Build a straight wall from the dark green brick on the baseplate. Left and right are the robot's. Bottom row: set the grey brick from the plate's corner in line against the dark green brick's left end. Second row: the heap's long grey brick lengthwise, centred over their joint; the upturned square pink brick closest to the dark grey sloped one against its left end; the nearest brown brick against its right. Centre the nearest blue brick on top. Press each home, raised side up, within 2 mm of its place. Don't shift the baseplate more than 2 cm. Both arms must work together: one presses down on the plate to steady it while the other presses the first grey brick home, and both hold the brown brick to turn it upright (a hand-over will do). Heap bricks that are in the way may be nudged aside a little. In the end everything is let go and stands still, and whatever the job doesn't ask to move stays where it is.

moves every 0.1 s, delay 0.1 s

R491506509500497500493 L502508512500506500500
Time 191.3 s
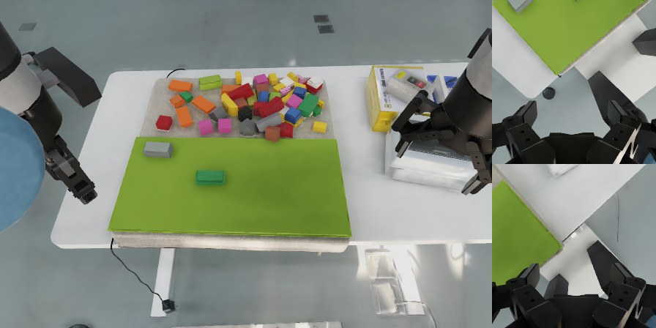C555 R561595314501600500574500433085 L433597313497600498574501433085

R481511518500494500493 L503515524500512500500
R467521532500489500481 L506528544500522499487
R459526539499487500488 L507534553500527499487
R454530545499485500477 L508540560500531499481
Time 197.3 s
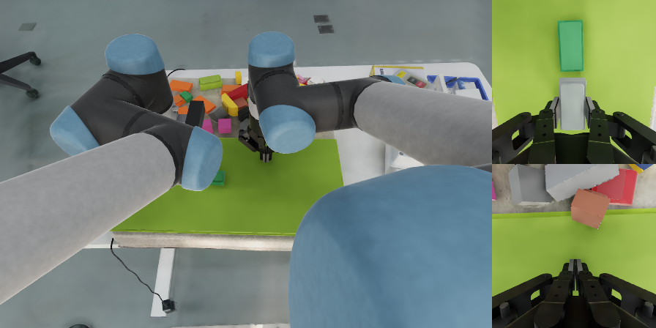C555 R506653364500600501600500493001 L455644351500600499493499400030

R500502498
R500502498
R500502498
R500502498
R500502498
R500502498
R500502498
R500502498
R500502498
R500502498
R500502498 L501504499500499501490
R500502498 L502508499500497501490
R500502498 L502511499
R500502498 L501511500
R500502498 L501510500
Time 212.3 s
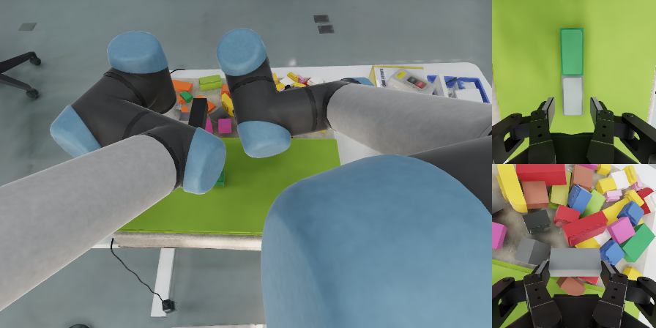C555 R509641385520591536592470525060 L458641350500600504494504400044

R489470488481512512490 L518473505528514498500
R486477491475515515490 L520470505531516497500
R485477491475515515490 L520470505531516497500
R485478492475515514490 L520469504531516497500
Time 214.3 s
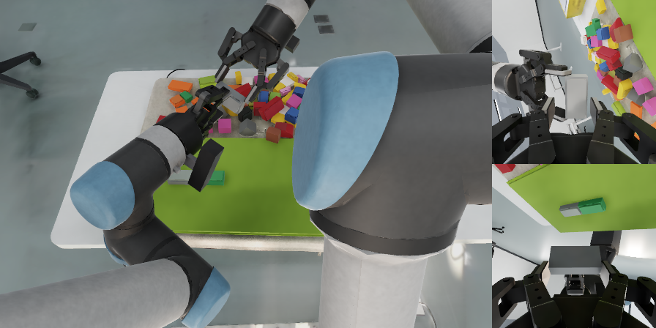C555 R488607370443556440581527448060 L483606363544529585462592489044

L501503499
L500502500
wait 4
L501503504501501499500
L502506508503502499500
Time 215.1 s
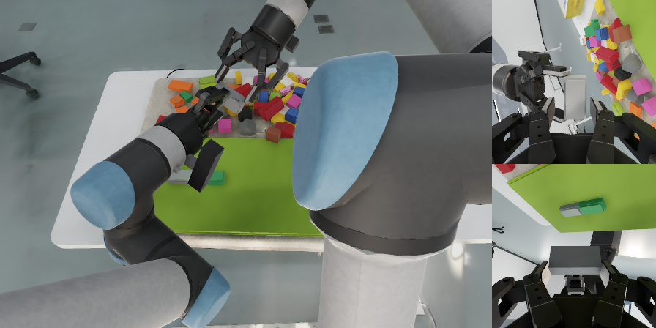C555 R488607370443556440581527448060 L483606363545529585462592489044

L504506512
L505504512
L505503512
L505503511
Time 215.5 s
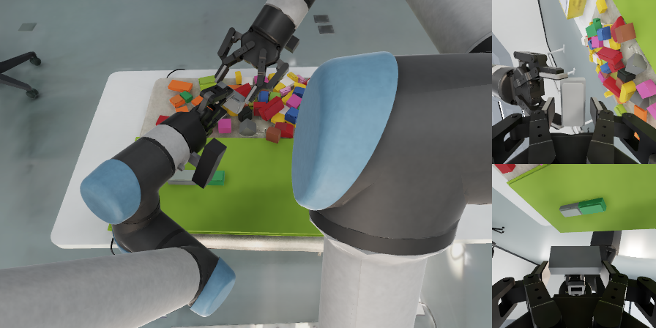C555 R488607370443556440581527448060 L485609367546527585462592492044

L503502508500499499494
L502500505500499499494
L500499502500500500495
hold
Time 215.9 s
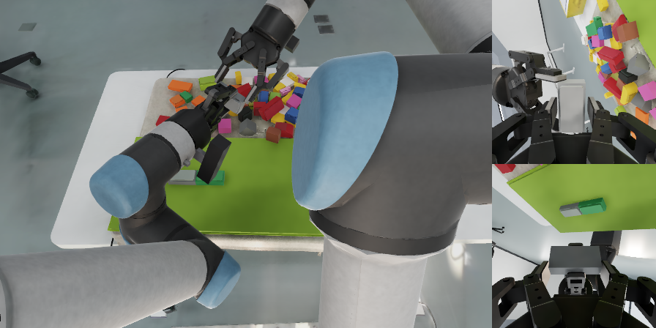C555 R488607370443556440581527448060 L486610369546527585463592491038

hold
hold
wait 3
L499500500500500499493
L500500500500500499493
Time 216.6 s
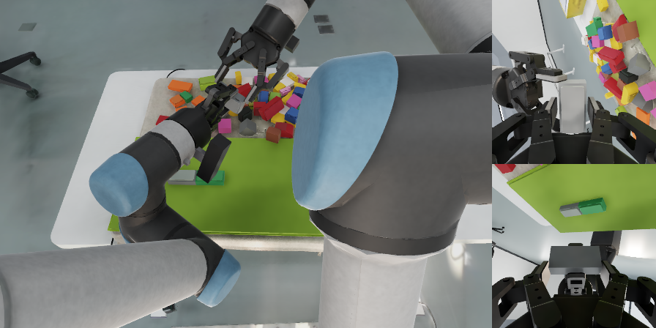C555 R488607370443556440581527448060 L486609369546527585463592491038

L500500500500500500494
hold
L500500500500500500469
L500500500500500500469
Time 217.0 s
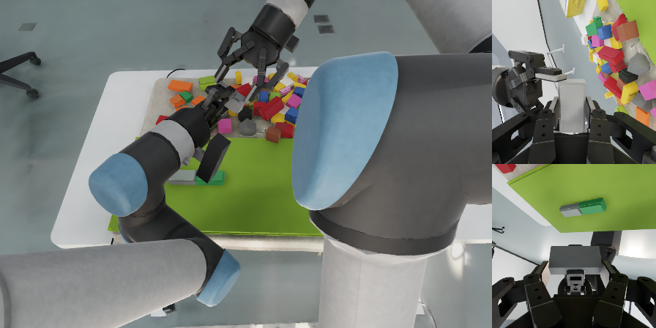C555 R488607370443556440581527448060 L486609369546527585463592491031

L500500500500500500470
L500500500500500500470
L500500500500500500470
L500500500
L500500500
hold
R500500500500499500516
R501500500500499500516
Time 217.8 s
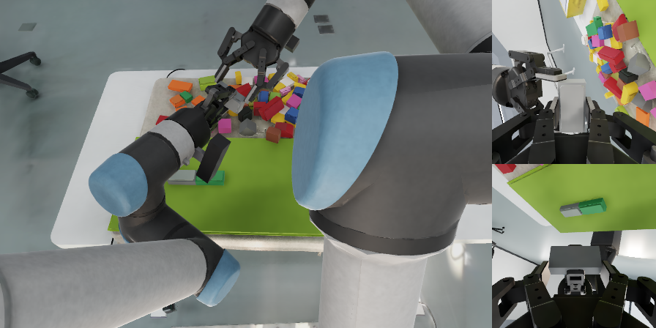C555 R488607371443556440581527448060 L486609369546527585463592491030

R501500500500500500516
R500500500500500500511 L501500500
L501500500
L500500500
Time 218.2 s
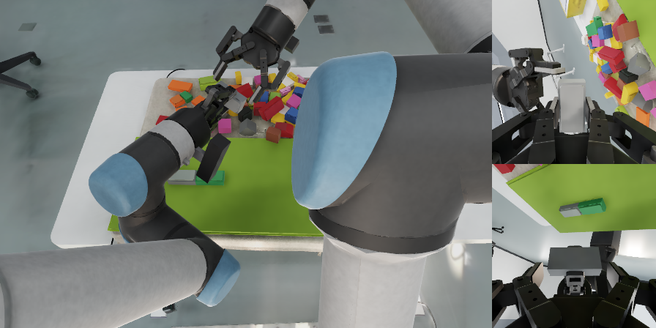C555 R488607370443556440581527448076 L486609369546527585463592491030

hold
hold
R505495505 L497498494
R510490511 L495497489
R510496518507497497495 L490500484495497500490
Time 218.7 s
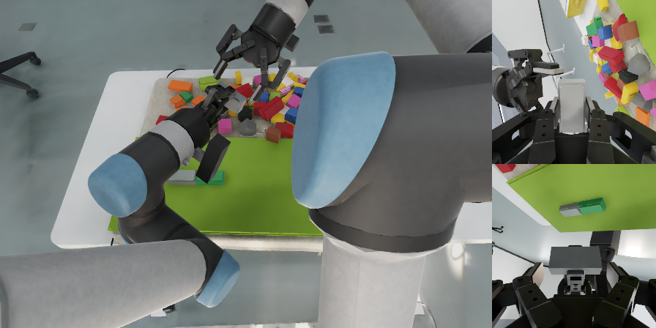C555 R489606371443556440581527448076 L486609368546527585463592491030

R506506521513494493495 L488504483490495501490
R497523521522490488487 L486511484481491502490
R490530519525488485491 L487516487477489502490
R485536517528486484484 L487520489473487502490
